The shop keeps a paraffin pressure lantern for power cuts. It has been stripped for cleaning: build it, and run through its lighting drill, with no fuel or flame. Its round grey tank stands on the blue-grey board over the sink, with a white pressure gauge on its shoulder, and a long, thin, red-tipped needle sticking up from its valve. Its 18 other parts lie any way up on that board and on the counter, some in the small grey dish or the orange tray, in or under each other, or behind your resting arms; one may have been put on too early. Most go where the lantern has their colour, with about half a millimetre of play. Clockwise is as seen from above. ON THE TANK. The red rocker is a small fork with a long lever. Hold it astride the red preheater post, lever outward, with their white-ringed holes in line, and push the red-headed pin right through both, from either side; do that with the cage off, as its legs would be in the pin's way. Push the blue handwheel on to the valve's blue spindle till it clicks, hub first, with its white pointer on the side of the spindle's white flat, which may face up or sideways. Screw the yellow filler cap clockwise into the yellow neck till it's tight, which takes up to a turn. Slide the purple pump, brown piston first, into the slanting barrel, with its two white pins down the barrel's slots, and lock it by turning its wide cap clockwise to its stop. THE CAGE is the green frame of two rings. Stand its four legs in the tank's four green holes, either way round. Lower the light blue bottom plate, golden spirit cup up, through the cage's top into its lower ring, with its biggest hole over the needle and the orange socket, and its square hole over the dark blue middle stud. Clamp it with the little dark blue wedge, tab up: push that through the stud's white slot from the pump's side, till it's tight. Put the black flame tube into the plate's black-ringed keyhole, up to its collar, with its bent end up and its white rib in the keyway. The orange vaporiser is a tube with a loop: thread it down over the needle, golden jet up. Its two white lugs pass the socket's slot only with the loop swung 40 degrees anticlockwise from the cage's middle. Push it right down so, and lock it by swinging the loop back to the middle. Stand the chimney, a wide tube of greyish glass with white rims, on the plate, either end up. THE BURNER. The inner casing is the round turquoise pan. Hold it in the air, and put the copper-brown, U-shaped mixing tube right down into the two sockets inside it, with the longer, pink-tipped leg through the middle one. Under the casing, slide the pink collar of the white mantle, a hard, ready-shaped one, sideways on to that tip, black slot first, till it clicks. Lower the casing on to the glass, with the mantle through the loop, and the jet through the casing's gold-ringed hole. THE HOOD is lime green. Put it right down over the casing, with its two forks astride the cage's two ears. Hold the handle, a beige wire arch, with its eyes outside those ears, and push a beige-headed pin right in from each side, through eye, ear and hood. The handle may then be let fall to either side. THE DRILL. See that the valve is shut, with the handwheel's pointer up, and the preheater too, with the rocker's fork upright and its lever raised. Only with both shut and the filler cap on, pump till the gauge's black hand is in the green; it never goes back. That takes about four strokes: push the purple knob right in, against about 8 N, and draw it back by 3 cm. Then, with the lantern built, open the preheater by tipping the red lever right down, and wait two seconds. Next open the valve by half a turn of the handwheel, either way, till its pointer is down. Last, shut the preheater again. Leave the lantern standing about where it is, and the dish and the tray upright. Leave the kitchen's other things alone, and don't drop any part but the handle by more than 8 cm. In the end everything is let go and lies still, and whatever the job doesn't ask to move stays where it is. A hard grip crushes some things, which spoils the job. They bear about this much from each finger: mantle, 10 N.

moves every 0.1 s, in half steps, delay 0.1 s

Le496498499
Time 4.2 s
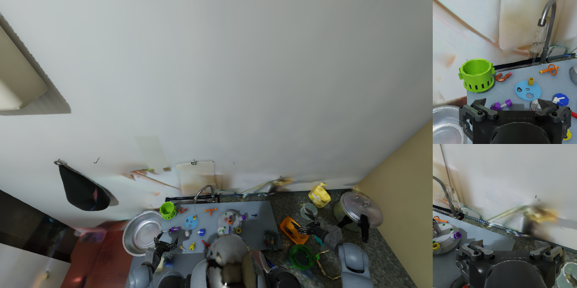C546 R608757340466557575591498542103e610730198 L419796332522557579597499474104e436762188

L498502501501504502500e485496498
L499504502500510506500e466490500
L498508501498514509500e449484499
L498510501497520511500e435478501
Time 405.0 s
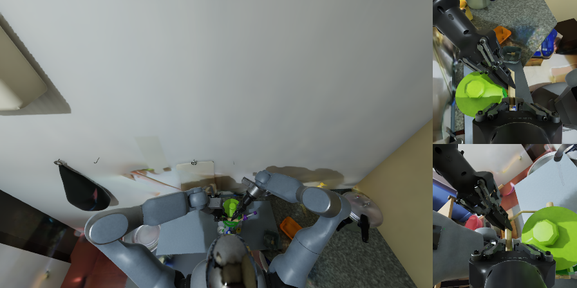C546 R511751333442566453512564576014e588644308 L508751335550587500483510402014e401645293

L500500500500500500487
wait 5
R501500502
R501500502500500500514
R501500502500500500513
R501502502500500500511
R502504501
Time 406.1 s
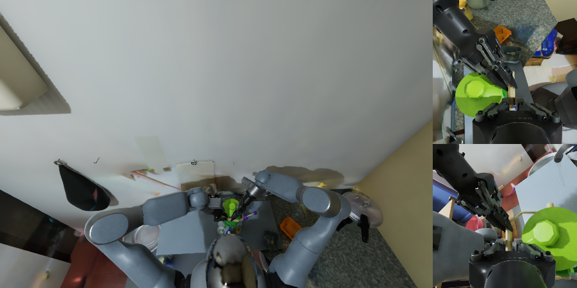C546 R511751333441565452511565575024e588644308 L508751335550587500483510402014e401644292

R502504499
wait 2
R516484512
R530464524
R542460535504498501500
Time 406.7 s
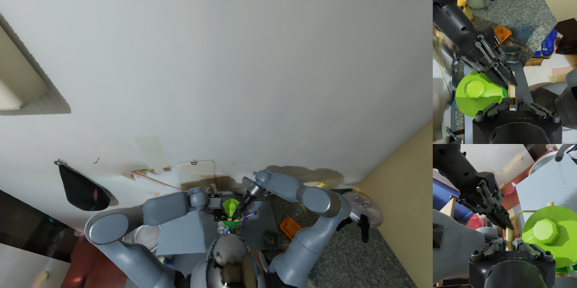C546 R513749334442565451511565575026e588644307 L508751335550587500483510402014e401644292

R547466532508494500500
R550488514514484498500
R549504498518476499500e527506486
R548512488519472501500e531508484
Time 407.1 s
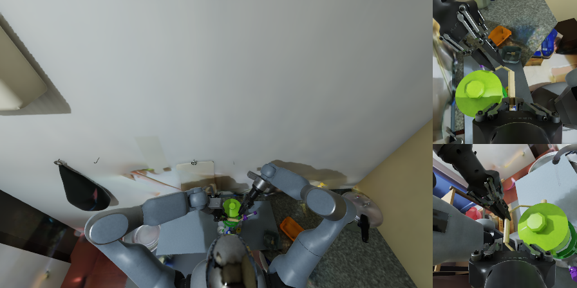C546 R523745338447570451504559581026e591643304 L508751335550587500483510402014e401644292

R546512486519470501500
R545512484520470498500
R545512484521470500500
R547514484519470501500
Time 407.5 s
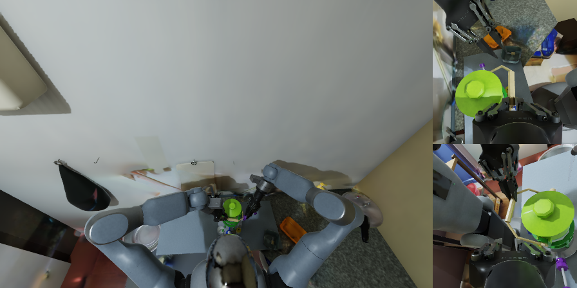C546 R534748335459577452485547587026e595643301 L508751335550587500483510402014e401644292

R547516484518472499500
R547516484520472498500
R547514484521470500500
R547520484519470501500
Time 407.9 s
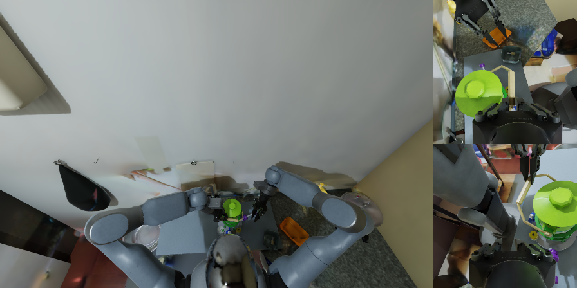C546 R544752332470585456466533588026e599642295 L508751335550587500483510402014e401644292

R547526484519472501500e505486467
R547540482518472499500e500486471
R549548481518472497500
R526532484510482499500
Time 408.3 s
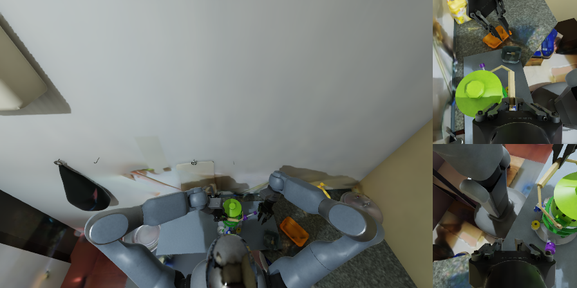C546 R555759330480591464447521582026e601641289 L508751335550587500483510402014e401644292

R521536485509486502500
R533552490515480500500
R530550483510482499500e514508492
R526548484511482501500e514508492
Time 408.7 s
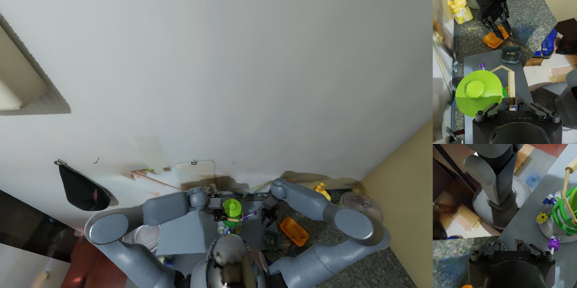C546 R561768328485594470437514576026e606643286 L508751335550587500483510402014e401644292

R533556486513480500500
R528554483511482501500
R526552484511480501500
R531558484513478500500
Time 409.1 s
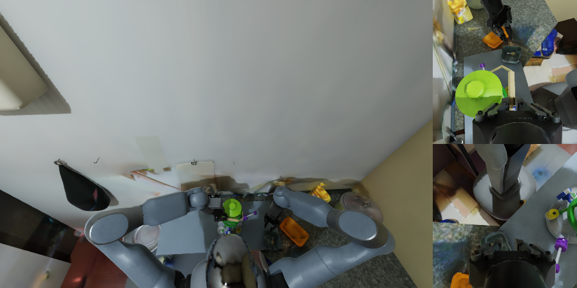C546 R568779327490597478426507567026e610647285 L508751335550587500483510402014e401644292

R526554482511482501500
R526554482511482501500
R531556486515480500500
R526552484513482500500
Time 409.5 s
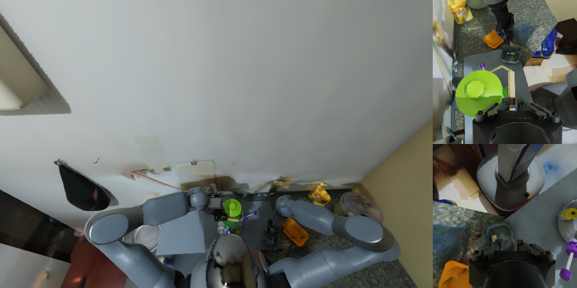C546 R575791325493599486416502555026e617653282 L508751335550587500483510402014e401644292

R526554484511482501500e526528488
R529556487513482500500e524528489
R526552484510484499500
R511528488504492501500
